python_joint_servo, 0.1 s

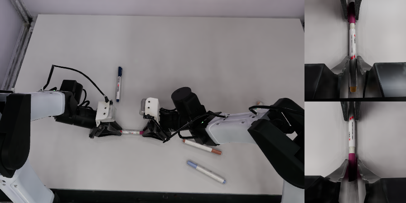R joints 42 116 52 27 -40 -24, 265 68 19, 3 89 -46, 100 -4 -2, 12. L joints -3 106 48 -32 63 89, 267 158 19, -4 -90 -44, -100 4 2, 9. Camera -21 40 780, 46 1 -89, 3 -100 0
right.servo_j([0.735, 2.017, 0.906, 0.475, -0.692, -0.413])
right.gripper.move(0.012)
left.servo_j([-0.054, 1.858, 0.831, -0.553, 1.105, 1.545])
left.gripper.move(0.009)

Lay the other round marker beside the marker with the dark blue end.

right.servo_j([0.766, 2.054, 0.966, 0.463, -0.676, -0.404])
right.gripper.move(0.000)
left.servo_j([-0.059, 1.858, 0.831, -0.544, 1.096, 1.543])
left.gripper.move(0.000)
